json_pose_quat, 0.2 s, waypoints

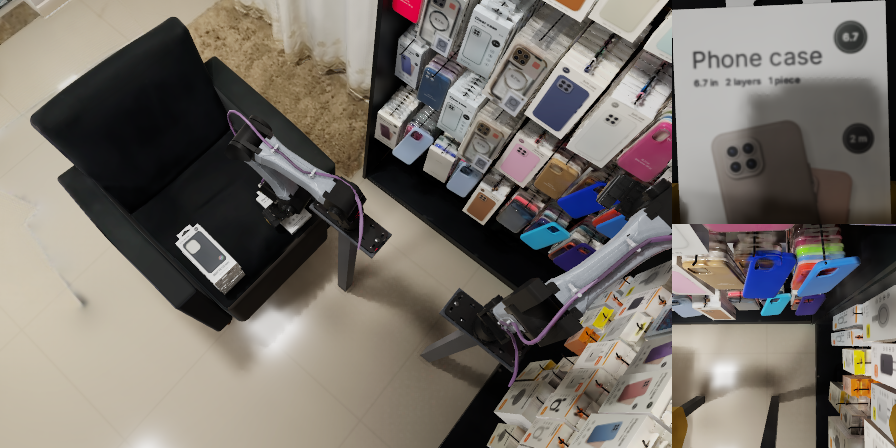R 279 -258 612, 47 -1 -88, 1 -100 2, 93. L -17 469 22, 7 40 -91, 100 -9 3, 87. Camera -346 -40 1473, 26 22 -94, 65 -76 0
{"right": {"position": [0.279, -0.258, 0.612], "rotation": [0.007, 0.970, 0.007, 0.241], "gripper": 0.093}, "left": {"position": [-0.017, 0.469, 0.022], "rotation": [0.128, -0.721, -0.661, -0.163], "gripper": 0.087}}

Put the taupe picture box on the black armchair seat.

{"right": {"position": [0.279, -0.258, 0.613]}, "left": {"position": [-0.023, 0.480, 0.021], "rotation": [0.156, -0.708, -0.670, -0.160], "gripper": 0.076}}
